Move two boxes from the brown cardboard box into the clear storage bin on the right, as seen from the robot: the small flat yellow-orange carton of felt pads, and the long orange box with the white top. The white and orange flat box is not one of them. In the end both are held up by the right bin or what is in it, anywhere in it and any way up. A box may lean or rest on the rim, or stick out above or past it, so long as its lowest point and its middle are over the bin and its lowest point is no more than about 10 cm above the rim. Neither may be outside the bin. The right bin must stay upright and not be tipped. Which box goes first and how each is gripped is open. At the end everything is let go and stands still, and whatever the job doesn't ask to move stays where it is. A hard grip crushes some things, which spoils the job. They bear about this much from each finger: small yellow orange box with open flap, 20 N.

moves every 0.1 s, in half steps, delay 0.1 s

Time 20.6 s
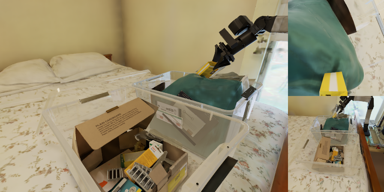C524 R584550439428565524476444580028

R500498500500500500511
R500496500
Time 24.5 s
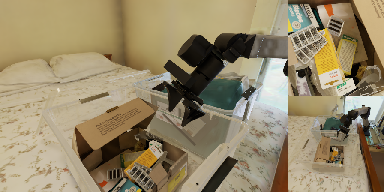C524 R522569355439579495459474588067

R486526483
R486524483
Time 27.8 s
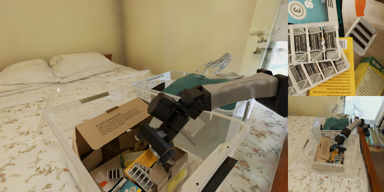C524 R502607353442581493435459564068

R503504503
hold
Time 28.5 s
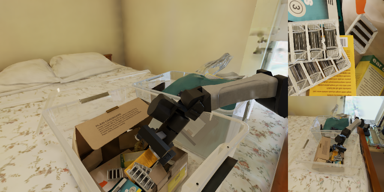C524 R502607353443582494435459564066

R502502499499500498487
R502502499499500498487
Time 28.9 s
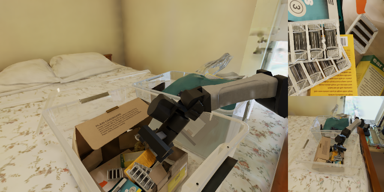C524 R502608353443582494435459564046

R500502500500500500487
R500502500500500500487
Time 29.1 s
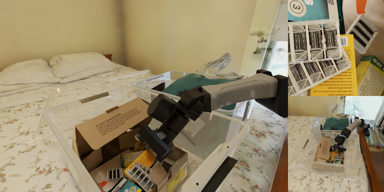C524 R502608353443582494435459564042

R500500500500500500487
R500500500500500500493
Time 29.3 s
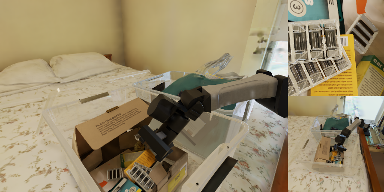C524 R502608353443582494435459564040

R500500500500500500493
R491494505503500503493
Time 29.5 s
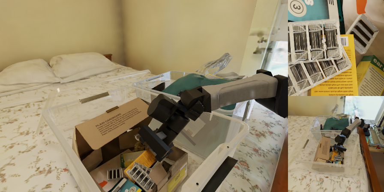C524 R502608353443582494435459564040

R484486512507502508490
R476480515509502511490
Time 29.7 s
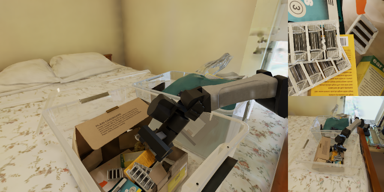C524 R501608353443582494435459564040

R473472521513502512490
R469466525514504517490
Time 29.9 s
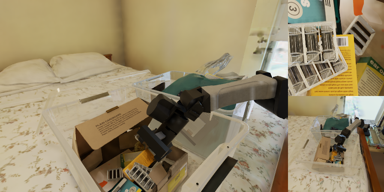C524 R500607354441581496436457563039

R467464526514504517490
R473458524514504517490
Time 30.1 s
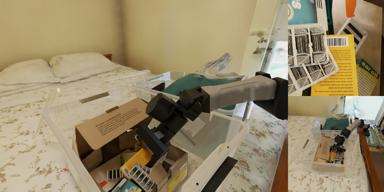C524 R498606355439579498437453562039

R479454518512504514490
R489442512511502512490
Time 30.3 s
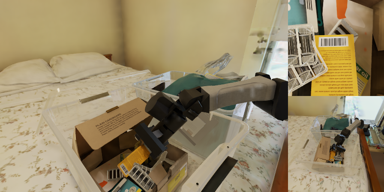C524 R496604356437577501439449561039

R497430505508502512490
R517416501505502509490
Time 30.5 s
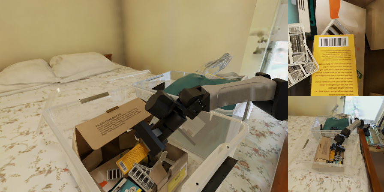C524 R496603357435576503440447560039

R534392497504500507490
R550360493502502509490
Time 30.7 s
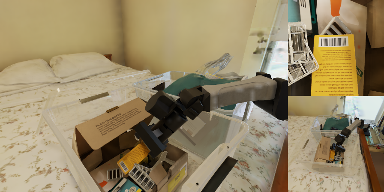C524 R497603357437577504439447560039

R553332494502502514490
R563312496495508518490
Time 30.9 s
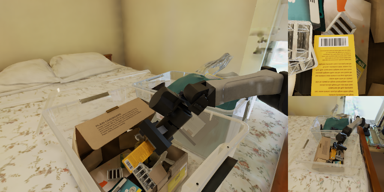C524 R502597357438579504438448559039

R572310498489512518490
R582312503476528521490
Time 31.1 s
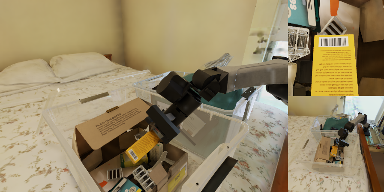C524 R506586356437577504440447560039

R586314504463540524490
R587326509453552528490
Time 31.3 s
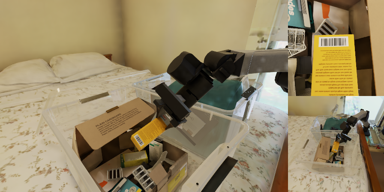C524 R512573356434575504445448565039

R584336511444562530490
R591356524443570529490
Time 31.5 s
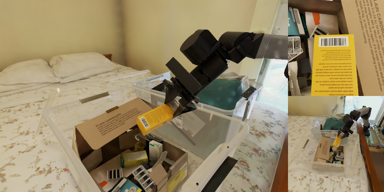C524 R517561355430571504456453576039

R598374545444576528490
R610404580449584524490
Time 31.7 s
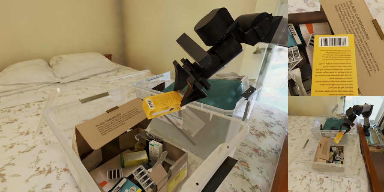C524 R523551355427568506471462588039

R623426605455588521490
R631450625462588517490
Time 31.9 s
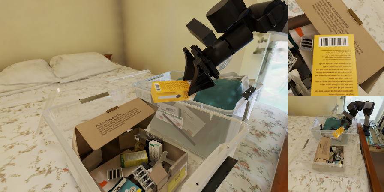C524 R531545361426566512490471595039

R632464632466586516490
R632472632471584515490
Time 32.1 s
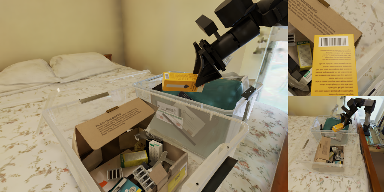C524 R541543371429566523512480597039

R632476629472582514490
R629484623476578513490
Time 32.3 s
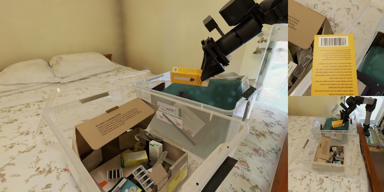C524 R550543382434568533533487593039

R624490620479576513490
R608502605485566510490
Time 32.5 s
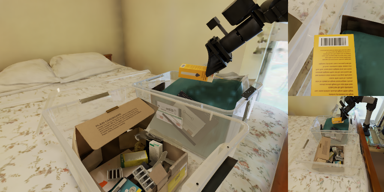C524 R557543390439569540547491588039

R595512593488558508490
R568522560492540507490
